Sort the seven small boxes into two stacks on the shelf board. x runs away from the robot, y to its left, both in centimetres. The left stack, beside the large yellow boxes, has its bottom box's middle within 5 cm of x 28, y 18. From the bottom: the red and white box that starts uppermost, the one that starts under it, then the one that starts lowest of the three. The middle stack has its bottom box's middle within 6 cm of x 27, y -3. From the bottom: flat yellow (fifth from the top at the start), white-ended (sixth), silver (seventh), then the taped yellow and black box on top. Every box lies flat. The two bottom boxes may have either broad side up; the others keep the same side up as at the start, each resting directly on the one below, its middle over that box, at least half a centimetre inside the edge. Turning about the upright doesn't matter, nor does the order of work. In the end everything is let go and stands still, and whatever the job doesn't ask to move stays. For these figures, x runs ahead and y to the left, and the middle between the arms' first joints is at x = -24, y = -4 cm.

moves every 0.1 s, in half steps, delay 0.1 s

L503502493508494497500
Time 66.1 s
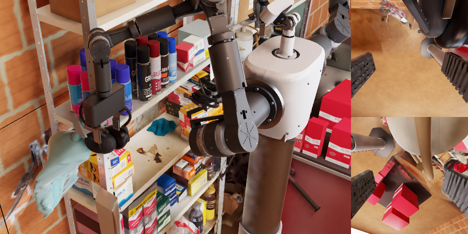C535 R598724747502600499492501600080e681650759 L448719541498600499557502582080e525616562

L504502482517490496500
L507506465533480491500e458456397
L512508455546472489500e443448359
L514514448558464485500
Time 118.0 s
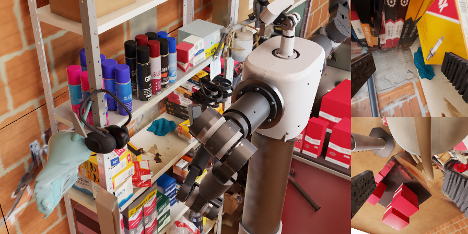C535 R598724747502600499492501600080e681650759 L514808702479543588511590458080e510788554

L433492595501512502500e428432578
L450502570495514503500
L469516547488516501500
L486532525480518500500
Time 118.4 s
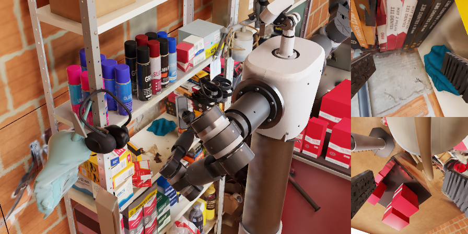C535 R598724747502600499492501600080e681650759 L505810717490547588507588453080e498775567

L497542510476518500500
L506520491487510502500
L511498475e477498485
L519502464e480510472
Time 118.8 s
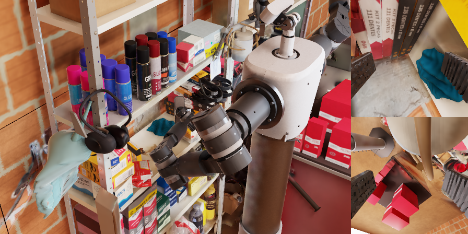C535 R598724747502600499492501600080e681650759 L507814716496556583503583444080e490768571

L522502462
L520504466
L518504470
L511482485512500499500
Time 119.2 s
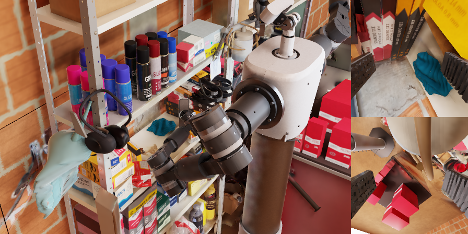C535 R598724747502600499492501600080e681650759 L511814709496556583502583444079e489772565

L504464495523500498500
L510474483524496500500
L518482470523492501500
L540500442522484499494
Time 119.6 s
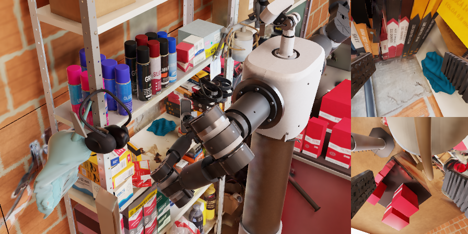C535 R598724747502600499492501600080e681650759 L513807706493540591501592460080e498782554

L556514420524478500494
L566520411524476500492e644574399
L570524408522476499494e630548407
L559532424521486502489
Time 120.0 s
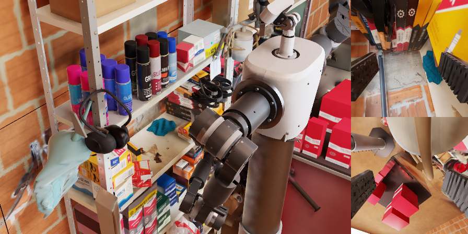C535 R598724747502600499492501600080e681650759 L524807689476520595503598480070e519796538

L544544441520492503491
L522564462516504506484
L508580480513516505486e416488503
L496568488513516508487
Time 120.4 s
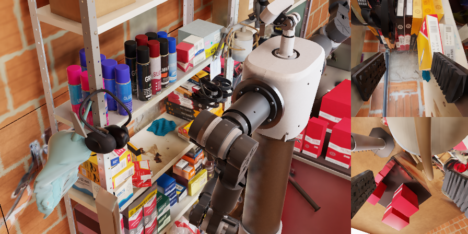C535 R598724747502600499492501600080e681650759 L531818681478506597504600495051e522798530

L491554491510512507491
L495528496503506505500
L497510500
hold
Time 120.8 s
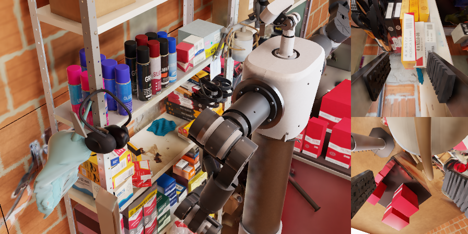C535 R598724747502600499492501600080e681650759 L530826679482501598500600499043e513795534

hold
L493498522500500500494
L489498543500500500494
L488496548500500500493
L489496547500500500495
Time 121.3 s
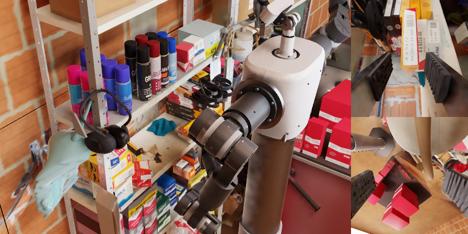C535 R598724747502600499492501600080e681650759 L528825686482501598500600499036e513794538

L494496526501500502473
L499496508501500502474
L501498502500500500489
L500500500500500500489
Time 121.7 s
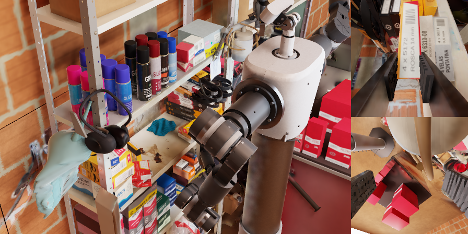C535 R598724747502600499492501600080e681650759 L527825689483500598500600500021e513793542

L500500500500500500489
hold
L496480488
L490458475
L462470451502488499490
L438490434502476499490
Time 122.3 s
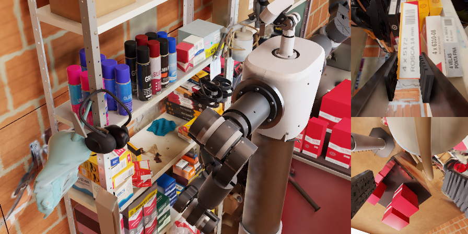C535 R598724747502600499492501600080e681650759 L524819685480500598499600500021e513795535

L426522413499468498490
L418538396498462497490
L427554390498462497490
L438562392499462498490
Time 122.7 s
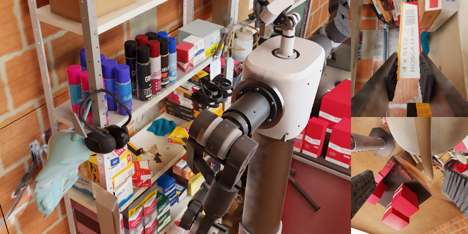C535 R598724747502600499492501600080e681650759 L507824664454500589500600500021e519798522

L456552418497472500490
L474538443499482498490
L487518472500490500490
L499506496
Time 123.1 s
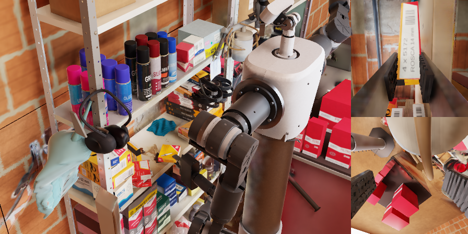C535 R598724747502600499492501600080e681650759 L500833651440501580500600499021e524799516

L501500502
hold
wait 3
L495516503
L491532509
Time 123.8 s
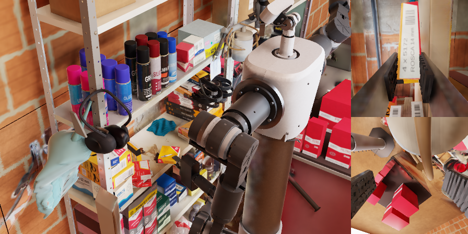C535 R598724747502600499492501600080e681650759 L499834651440501580500600499021e524799517

L489528513
L490520514
L494508509500500500519
L500500503500502500519
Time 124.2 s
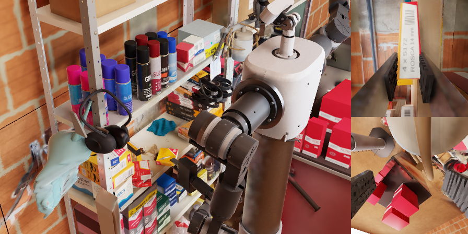C535 R598724747502600499492501600080e681650759 L498838653440500580500600499030e524799521

L500500500500500500509
hold
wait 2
L513500481
L528500463
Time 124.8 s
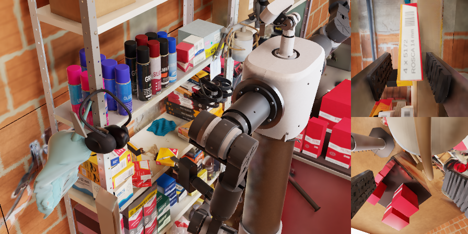C535 R598724747502600499492501600080e681650759 L498838652440500580500600500039e524799519

L538496470496506498508
L541488485494510495508
L548466522485520489525
L558450554475530486522
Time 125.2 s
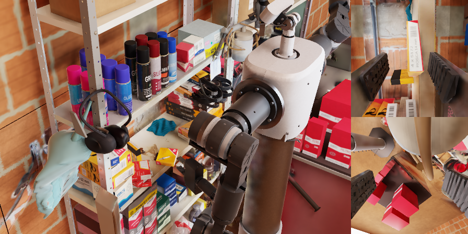C535 R598724747502600499492501600080e681650759 L509836651449510585503600491061e526800513

L561436572474530484518
L560428580475526486510
L539454551489516488500
L536454553487514489500
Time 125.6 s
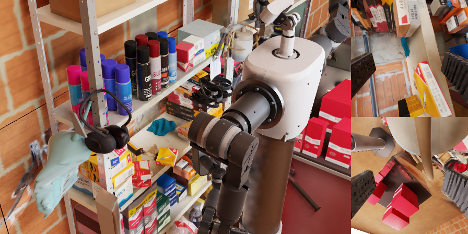C535 R598724747502600499492501600080e681650759 L520822666468527591509596475079e530800516

L548450574475520493500
L548442571486518490500
L531452554490514497500
L513474528494506499500
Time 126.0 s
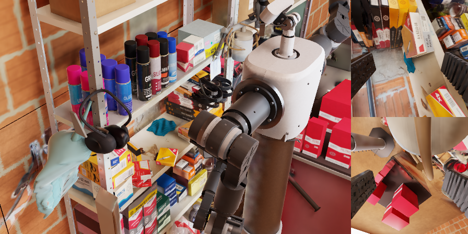C535 R598724747502600499492501600080e681650759 L528816677480543588510590458079e528799527

L505486511
hold
hold
hold
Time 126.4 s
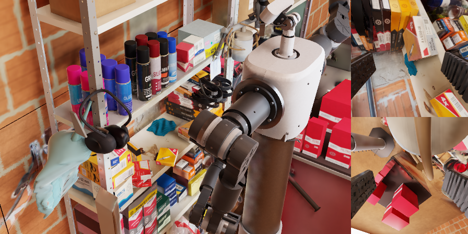C535 R598724747502600499492501600080e681650759 L528815678480543588509590458079e524797533

L487496524500504500500
L475492547498506501500
L458486579498508501500
L449484600497510500500
L440488612496510501500
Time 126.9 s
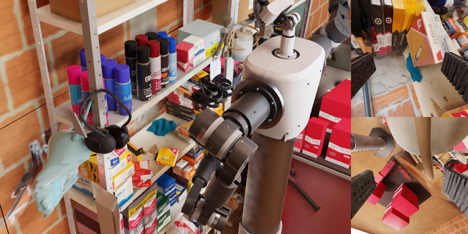C535 R598724747502600499492501600080e681650759 L521814693487546588508589455079e515792545

L434486618497512502500e415426612
L437486614497512502500e423416609
L437488609496510505500
L457502577491508504500
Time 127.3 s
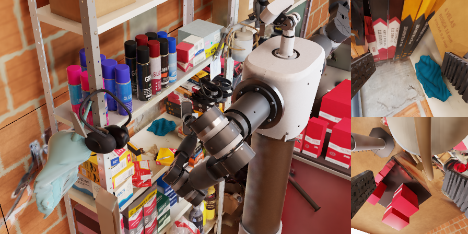C535 R598724747502600499492501600080e681650759 L509814716495549587505587452079e502778565

L472518550485504503500
L484532526481502501500
L493544507476500500500e484440550
L507522490487500502500e478470518
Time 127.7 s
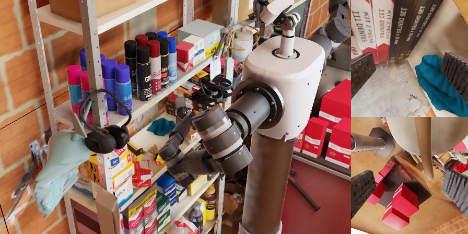C535 R598724747502600499492501600080e681650759 L507822722498561579505579439079e497768577

L513498476
L517502466
L522502465
L518502467
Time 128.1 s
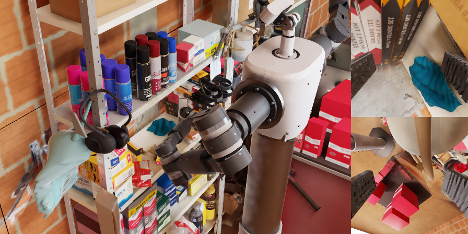C535 R598724747502600499492501600080e681650759 L510821717496562579502579438079e494767575

L516504471
L508482484510500500500e486516473
L502460496522500499500e490522465
L504464485526498501500
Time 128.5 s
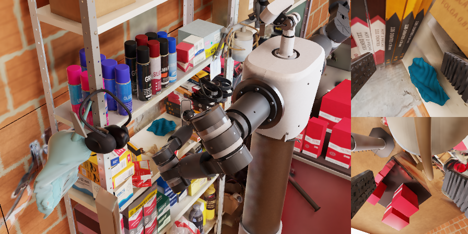C535 R598724747502600499492501600080e681650759 L513817713496555583502584445079e495773568

L511474470526494501500
L531496436526488499495
L545512409527484500495
L554522393527480500493
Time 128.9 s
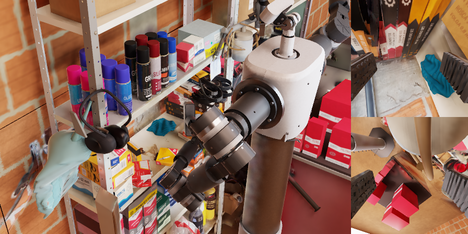C535 R598724747502600499492501600080e681650759 L519811700486532594502595468074e510789548

L559526387528480502494
L555538402526486501491e590540396
L546546416524492503492e524516427
L524564448519506506486
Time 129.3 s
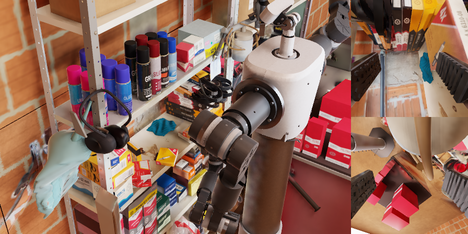C535 R598724747502600499492501600080e681650759 L528814683477512597505599488065e523797532

L510582476517516507488
L499574488514516510489
L498558494510514507492
L494532499503506505500
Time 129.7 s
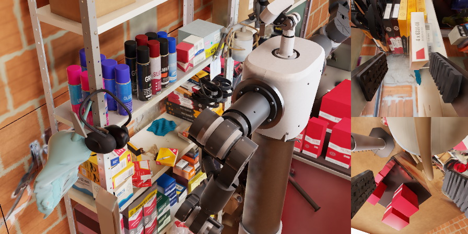C535 R598724747502600499492501600080e681650759 L530830678487501599502600500048e513796532

L498508501
hold
hold
hold
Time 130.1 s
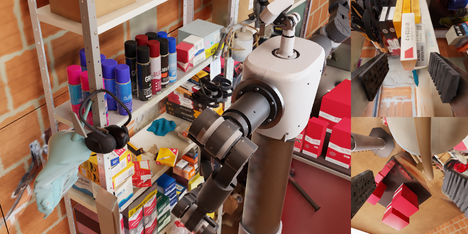C535 R598724747502600499492501600080e681650759 L529831678488501599499600499048e511795535

hold
L493500522500500500494
L489500543500500500494
L488496548502502499493
L489494547502502499495
L494494526501500502468
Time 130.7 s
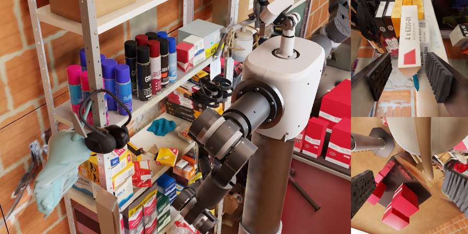C535 R598724747502600499492501600080e681650759 L527831687488501599501600500039e511793541

L500494507501500502469
L501500502500500500484
L500502500500500500484
L500500500500500500484
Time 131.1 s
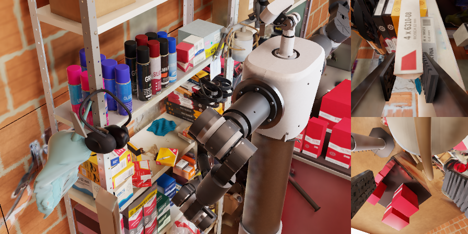C535 R598724747502600499492501600080e681650759 L526830689488500599500600500025e510792542

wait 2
L496482488
L494464475
L468472452
L442486433
L419498418
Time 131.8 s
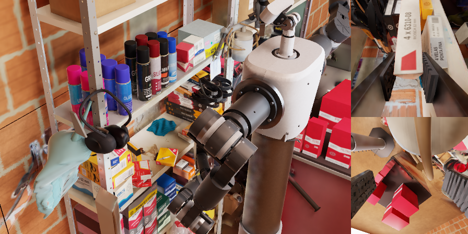C535 R598724747502600499492501600080e681650759 L522825680489500599500600500025e504793532

L404508407
L397514404497502502490
L397512404498506504490
L402508408500508503490
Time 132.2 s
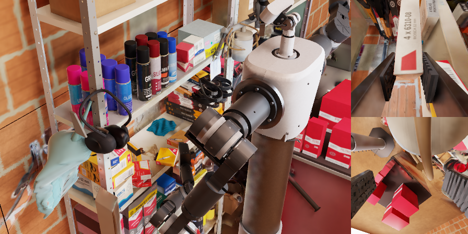C535 R598724747502600499492501600080e681650759 L503826661491500600501600500025e489788515

L400510409498506504490
L422508433498504504490
L446504455498504501490
L475500479
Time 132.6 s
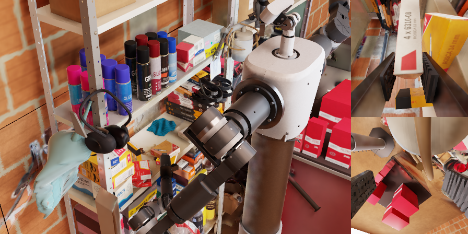C535 R598724747502600499492501600080e681650759 L488827647495501600501600499025e476780505

L490502493
hold
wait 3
L500516507
L501532512
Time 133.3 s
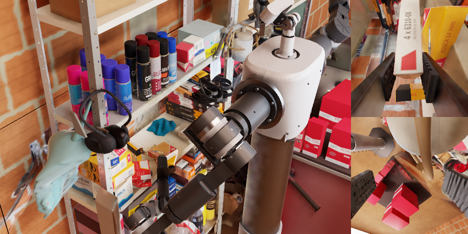C535 R598724747502600499492501600080e681650759 L487828646495501600500600499025e474779505

L503530515
L503522518
L501510512500500500519
L502502503500500500519
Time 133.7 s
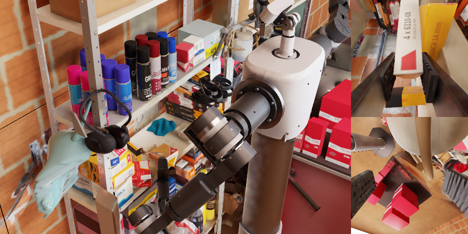C535 R598724747502600499492501600080e681650759 L487832649495500600500600500033e476780509

L502500499500500500510
hold
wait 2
L501500477
L502500452
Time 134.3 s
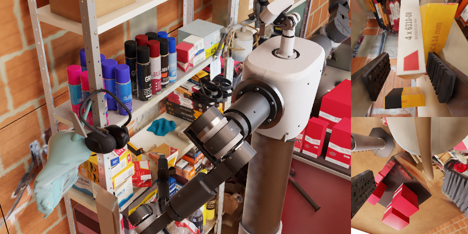C535 R598724747502600499492501600080e681650759 L487832648496500600500600500044e476781507

L510498451497496500505
L518494460494492499506
L547480493486482498522
L573470524478472496520
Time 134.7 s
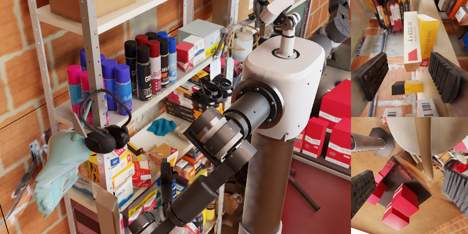C535 R598724747502600499492501600080e681650759 L490831641488507599497600493063e484784500

L594464553477478489516
L594474566481484487510
L569482549489492488500
L567478566488496487500
